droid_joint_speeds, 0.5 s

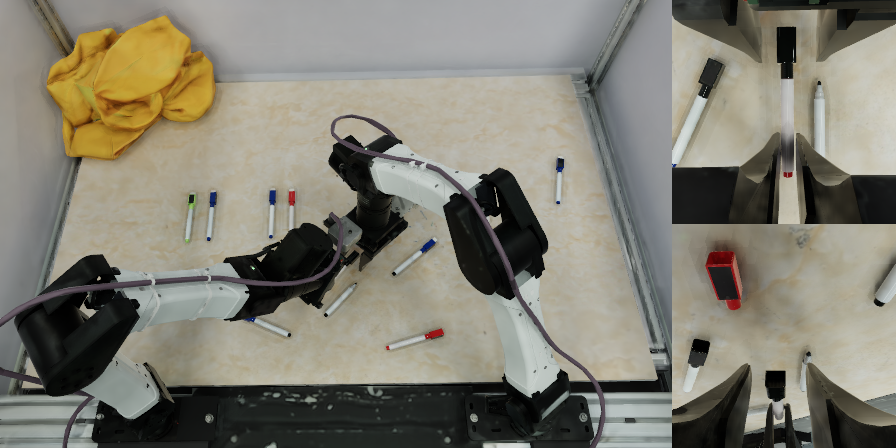R joints 37 123 93 -62 -4 81, 286 -31 41, -9 4 -100, -69 -72 3, 38. L joints -54 89 41 2 -8 -7, 233 21 54, 50 -48 -72, -68 -73 0, 8. Camera -162 -22 975, 48 3 -87, 0 -100 -3

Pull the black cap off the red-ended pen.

[0.00, 0.00, 0.00, 0.00, 0.00, 0.00, 0.56, 0.00, 0.00, 0.00, 0.01, 0.01, 0.01, 1.00]
